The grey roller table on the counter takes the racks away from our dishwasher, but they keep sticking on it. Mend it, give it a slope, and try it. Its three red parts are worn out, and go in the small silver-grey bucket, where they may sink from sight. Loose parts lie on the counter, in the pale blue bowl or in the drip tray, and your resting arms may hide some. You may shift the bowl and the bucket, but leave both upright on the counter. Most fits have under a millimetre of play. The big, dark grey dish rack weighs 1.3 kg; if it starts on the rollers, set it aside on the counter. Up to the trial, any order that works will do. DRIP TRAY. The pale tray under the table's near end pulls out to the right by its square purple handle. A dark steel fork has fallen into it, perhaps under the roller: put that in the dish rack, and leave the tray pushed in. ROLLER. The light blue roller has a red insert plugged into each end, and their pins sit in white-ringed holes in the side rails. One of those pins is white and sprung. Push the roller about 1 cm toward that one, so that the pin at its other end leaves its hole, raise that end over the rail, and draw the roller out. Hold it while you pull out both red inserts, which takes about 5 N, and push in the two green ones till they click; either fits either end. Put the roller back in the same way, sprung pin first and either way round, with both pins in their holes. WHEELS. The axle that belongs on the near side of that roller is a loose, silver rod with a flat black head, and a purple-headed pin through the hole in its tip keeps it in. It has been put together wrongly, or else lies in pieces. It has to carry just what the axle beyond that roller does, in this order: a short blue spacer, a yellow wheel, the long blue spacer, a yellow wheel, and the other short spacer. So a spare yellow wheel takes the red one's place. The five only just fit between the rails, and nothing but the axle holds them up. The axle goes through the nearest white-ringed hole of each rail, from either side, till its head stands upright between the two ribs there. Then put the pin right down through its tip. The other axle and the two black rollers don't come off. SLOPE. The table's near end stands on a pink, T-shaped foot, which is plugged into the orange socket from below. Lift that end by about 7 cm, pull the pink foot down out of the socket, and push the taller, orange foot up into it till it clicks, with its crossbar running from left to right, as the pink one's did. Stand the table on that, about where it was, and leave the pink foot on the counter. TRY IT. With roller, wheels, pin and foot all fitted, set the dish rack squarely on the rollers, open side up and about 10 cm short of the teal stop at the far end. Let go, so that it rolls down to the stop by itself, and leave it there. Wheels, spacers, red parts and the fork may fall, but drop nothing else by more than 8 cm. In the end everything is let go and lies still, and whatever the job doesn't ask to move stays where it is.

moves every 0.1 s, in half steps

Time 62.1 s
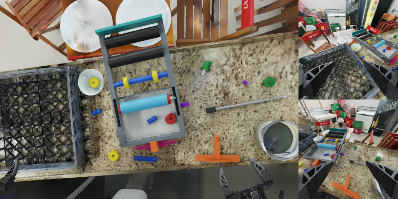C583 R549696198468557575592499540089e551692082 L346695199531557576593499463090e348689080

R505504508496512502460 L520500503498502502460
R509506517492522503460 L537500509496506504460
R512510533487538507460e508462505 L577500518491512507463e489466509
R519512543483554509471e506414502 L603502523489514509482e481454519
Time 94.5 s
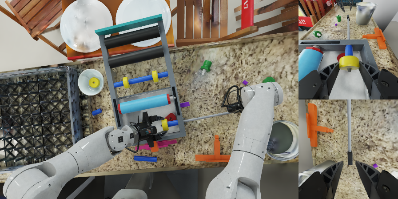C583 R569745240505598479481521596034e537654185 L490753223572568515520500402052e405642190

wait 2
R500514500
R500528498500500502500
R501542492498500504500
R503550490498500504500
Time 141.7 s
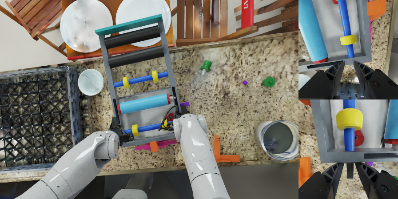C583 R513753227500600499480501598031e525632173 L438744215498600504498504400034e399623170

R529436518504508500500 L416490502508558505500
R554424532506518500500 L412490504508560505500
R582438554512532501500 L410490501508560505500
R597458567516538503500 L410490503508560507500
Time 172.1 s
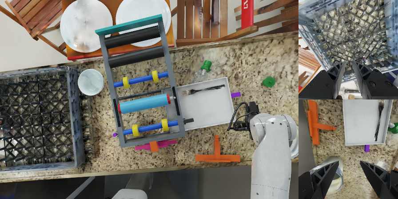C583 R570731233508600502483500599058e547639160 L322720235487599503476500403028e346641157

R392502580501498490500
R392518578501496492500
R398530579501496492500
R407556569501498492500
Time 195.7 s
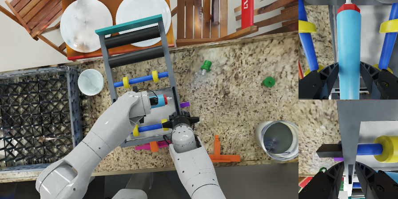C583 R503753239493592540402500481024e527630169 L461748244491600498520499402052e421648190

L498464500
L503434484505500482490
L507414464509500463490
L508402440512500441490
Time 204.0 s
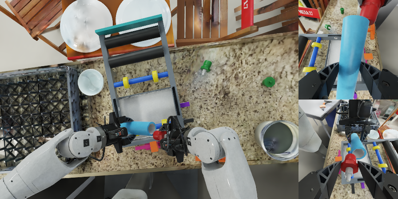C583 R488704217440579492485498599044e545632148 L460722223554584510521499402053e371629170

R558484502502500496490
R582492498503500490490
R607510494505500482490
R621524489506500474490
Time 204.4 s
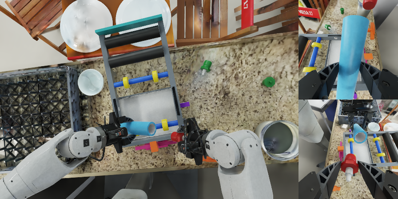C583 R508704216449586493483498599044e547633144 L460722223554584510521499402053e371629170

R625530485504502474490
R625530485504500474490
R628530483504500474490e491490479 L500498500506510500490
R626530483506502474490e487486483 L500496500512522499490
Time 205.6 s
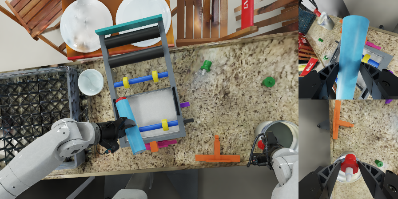C583 R587723206508600502480499598044e550634136 L459718223560580501434550443053e368632171

R626534479504500474490 L498496504542562499490
R624534479504500474490 L500496504544562499490
R593552483503502482490 L500498502544562499490
R563568489503502488490 L502500502544562499490
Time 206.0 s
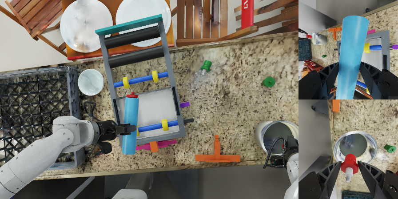C583 R610731204524597506480499598044e555639137 L459717223559580499420559499053e365635173

R529562492 L502502500544560499490
R506548494 L504500500544560497490
R500524498 L504500498544560497490
R498512496 L504502498544560497490
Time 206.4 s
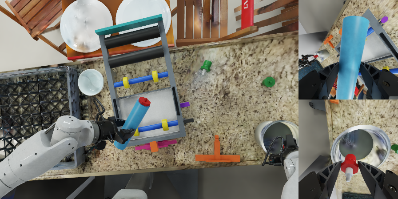C583 R612739203525597506480499598044e557642138 L459717224559581500432549555053e359643176

L504502496542562497490
L504502494542562497490
L504502498544560497490
L504502496544562499490e498504502
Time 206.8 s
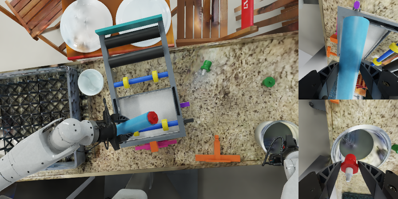C583 R612739203525597506480500598044e557642138 L459717224559581500468524592053e355651179

L506500496538556497490e508486497
L502500498536550501490
L502500500526534500490
L502500498516522499490
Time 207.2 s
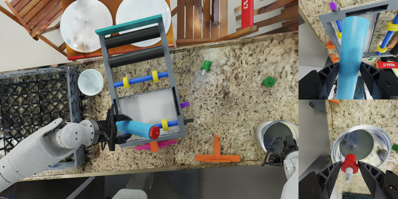C583 R612739203525597506480500598044e557642138 L459717224559581500497502600053e355650179

L502500496506512498490
L504500496
L504500498
L504500498
L504500496
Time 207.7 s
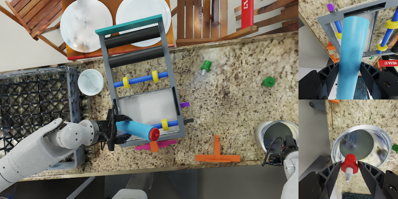C583 R612739203525597506480500598044e557642138 L459717224559581500500500600053e356650179

L504500496
hold
hold
hold
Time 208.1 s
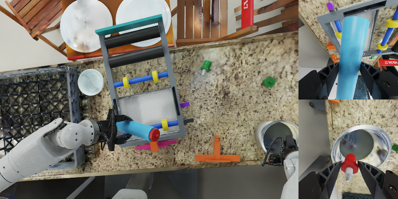C583 R612739203525597506480500598044e557642138 L459717224559581500501500600053e356650179

hold
R500498500500500500521
R500498500500500500521
R498482500500500500517
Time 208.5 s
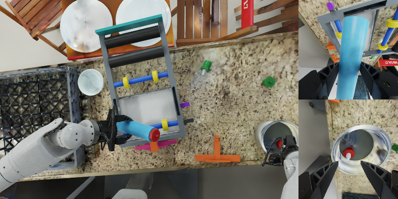C583 R612739203525597506480500598062e557642138 L459717224559581499501500600053e356650179

R498464498
R464448503499502510500
R427442511498506522500
R400444519500506528500
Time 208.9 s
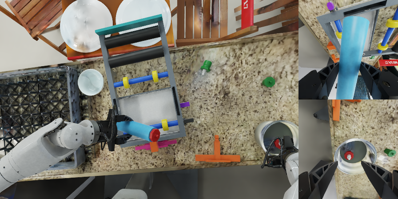C583 R601730203514599504484498599064e554638136 L459717224559581499501500600053e356650179

R390454520502508530500
R384458520502508532500
R384458518500508532500
R384458518500506532500
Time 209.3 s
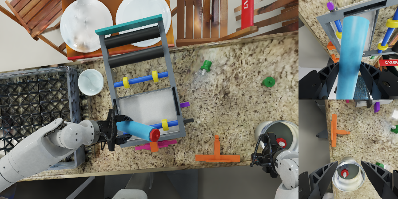C583 R576721207489599504491495600064e551635135 L459717224559581499501500600053e356650179

R382458518500506532500
R382458518500508532500
R382460518502508532500
R385460516502508532500
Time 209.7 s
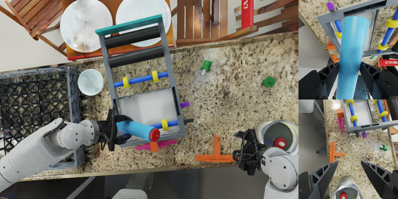C583 R551713210465593506500494600064e549633134 L459717224559581499501500600053e356650179

R383460514500506534500
R383460516500506534500e490492499
R383460516500508534500e492492499
R383462514500508532500
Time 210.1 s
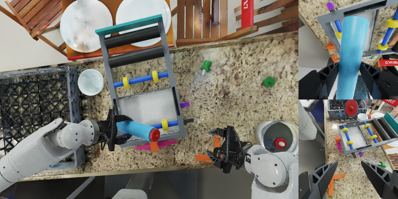C583 R527705214443582509508495600064e549632133 L459717224559581499501500600053e356650179

R381462513500506532500
R381460513500506532500
R381460513500506534500
R395466510500506530500
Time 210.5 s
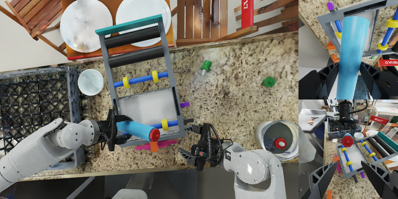C583 R502696217426565513515497599064e549633133 L459717224559581499501500600053e356650179

R407472509500506526500
R433480505499502518500e514512505
R458488501499500512500e512512505
R480494503500500506500
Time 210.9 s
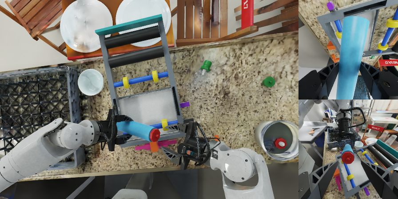C583 R491692219419556515518499598064e551635133 L459717224559581499501500600053e356650179

R492500499
hold
hold
hold
R488506499504498500500
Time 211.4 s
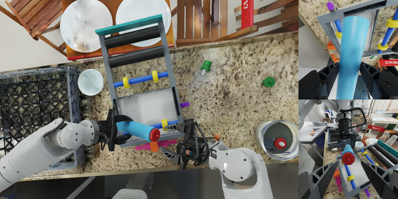C583 R490693219418556515517499598064e551635134 L459717224559581499501500600053e356650179

R478514500508494499500
R468522500506494498500
R464526501504496500500
R468522500
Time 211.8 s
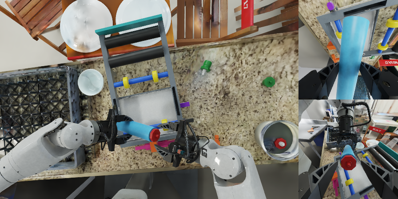C583 R484697219418556515515495599064e551635136 L459717224559580499501500600053e356650179

R476516500
R488508501
R496502500
hold
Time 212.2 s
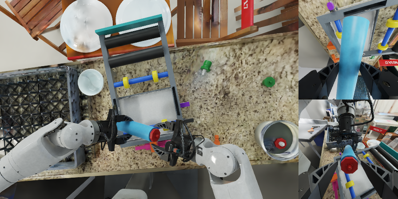C583 R482698219418556515514495599064e551635138 L459717224559580499501500600053e356650179

hold
R498500500500500500460
R498500500500500500460
R498500500500500500460
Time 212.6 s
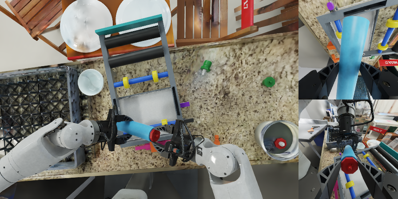C583 R482698220418556515514495599043e551635138 L459717224559581499501500600053e356650179

R500500500500500500460
R500500500500500500460
R500500500500500500460
L498500500504502500490
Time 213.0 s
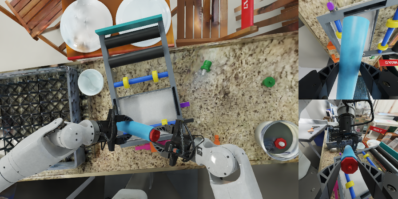C583 R481698219418556515514495599043e551635138 L459717224559581500501500600053e356650179

L498502500506506500490
L498502498508512499490
L498500498512516499490
L498500498510512501490
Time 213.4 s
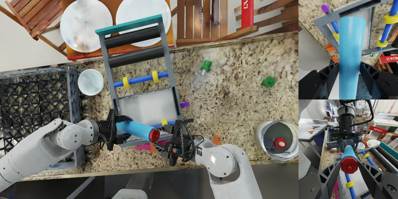C583 R481698219418556514514495599043e551635138 L459717224560580500508494599052e355650179

L500500498506508500490
L500500498504506500490
hold
hold
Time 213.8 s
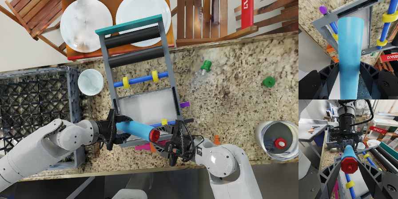C583 R481698219418556514514495599043e551635138 L459717224560580500511492599052e355650179

hold
hold
hold
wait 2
R508494499
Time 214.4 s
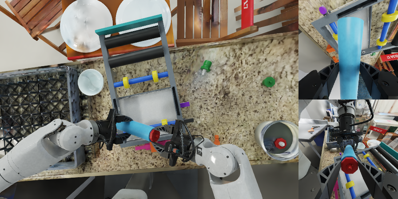C583 R482698219418556514514495599043e551635137 L459717224560580500511491599052e355650179

R516490497
R532478494
R546468495 L496506502
R568468497502500496490 L487514507498496506490
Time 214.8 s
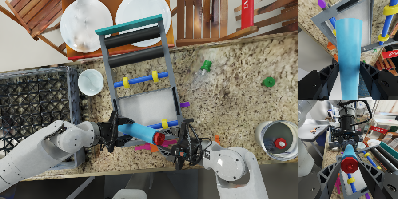C583 R488694217418556513513496599044e551635134 L461715222561579499514491599052e355649179

R584472500503500492490 L481518511498494506490
R602504499502498478490 L493506508
R618532499500494466490 L498500506
R624540499499494462490
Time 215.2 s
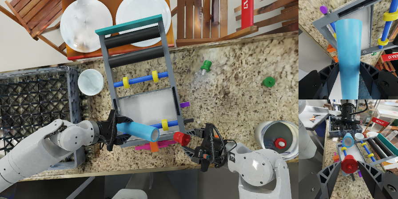C583 R511696217430570511508492599043e551635133 L459717223560580499512492599052e355650179

R626542499499494462490
R627542497499492462490e499500516
R625542497499492462490
R623542497499492464490
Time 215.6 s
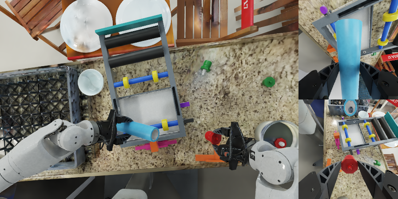C583 R537704217452588508500491600044e550634136 L459717223560580500512492599052e355650179

R625544495499494464490
R627544495499494462490
R625542495499492462490e484488529
R625542495497492462490e484490533
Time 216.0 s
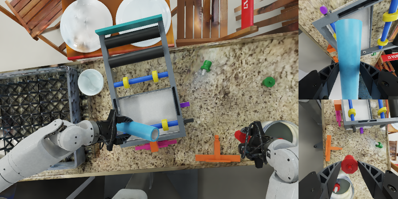C583 R564713217478597506491491599044e549633141 L459717223560580500512491599052e355650179

R627542493497494460490
R625542493499494462490
R623542493497492464490
R623544493497492464490
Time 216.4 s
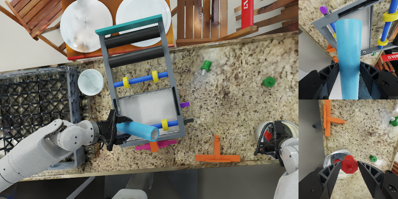C583 R591721217508600506484496599044e549635146 L459717223560580500512492599052e355650179

R623546493497494464490
R591560493498496474490
R561576492497498484490
R527568492496498494490
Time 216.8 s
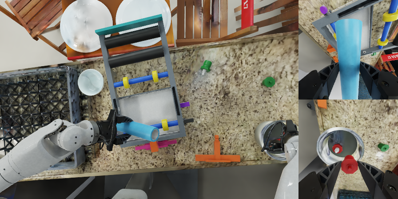C583 R609733217525597506480499598044e552639150 L459717223560580500512492599052e355650179

R505552492
R498526496
R496512496
R496504498
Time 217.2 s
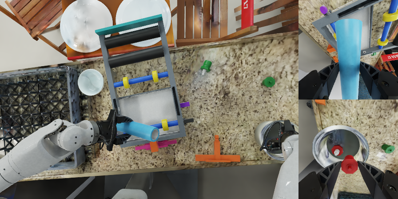C583 R609737216525597505480500598044e553641151 L459717223560580500512492599052e355650179

R496504498
R498504498
hold
hold
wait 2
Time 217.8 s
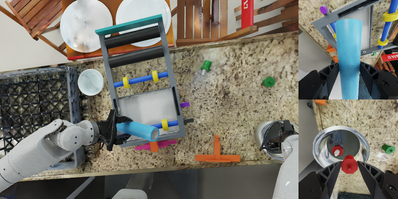C583 R609737216525597505480500598044e554641151 L459717223560580500512492599052e355650179

R498500500500500500518
R498500500500500500518
R500480500500500500515
R500462500
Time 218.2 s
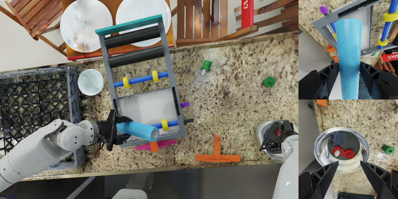C583 R608736216524597505480500598060e553640151 L459717223560580500512492599052e355650179

R472458528506490494500
R442466554509480489500
R415482572509472487500
R406494579511468487500
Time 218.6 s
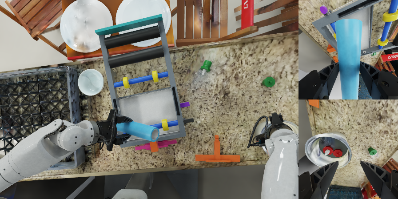C583 R597730228531594516465496594060e548635151 L459717223560580500512492599052e355650179

R402502579509466487500
R402502577509466487500
R402500579509466487500
R404502577509468487500
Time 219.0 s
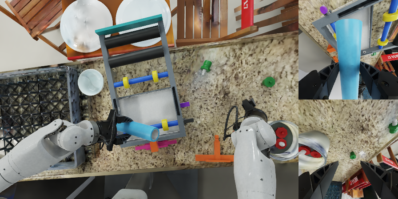C583 R577729245535589531444493582060e543633156 L459717223560580500512492599052e355650179

R402504579509468487500
R402508577509466487500
R404520577511466487500
R408534574509468487500
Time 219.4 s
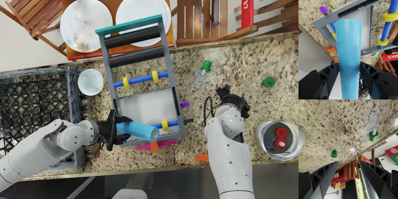C583 R558732261534582547425494566060e536634166 L459717223560580500512492599052e355650179

R413554568507472486500
R417566566507474486500
R428584557507476488500
R434594551507478490500
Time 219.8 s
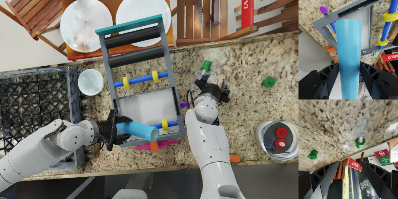C583 R542746275532575558414497551060e529642181 L459717223560580500512492599052e355650179

R445590542503482492500
R451578539502484494500
R468552528504488494500
R479536515502492496500
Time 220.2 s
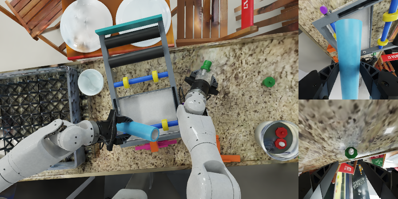C583 R534759281529572563409500542060e524651191 L459717223560580500512492599052e355650179

R489514509
R496504504
hold
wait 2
R502514506
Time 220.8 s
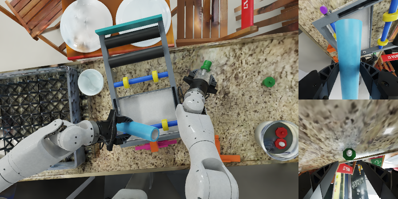C583 R533761283528572563409500541060e523654192 L459717223560580500512492599052e355650179

R503526510
R505538514502502500500
R507542519506502500500
R505538514
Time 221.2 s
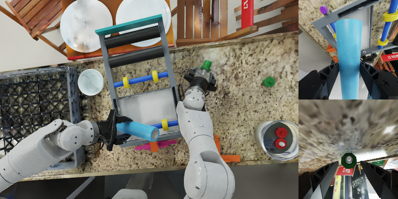C583 R534768286529571565409499541060e523660195 L459717223560580500512492599052e355650179

R505530508
R502514506
R500504502
hold
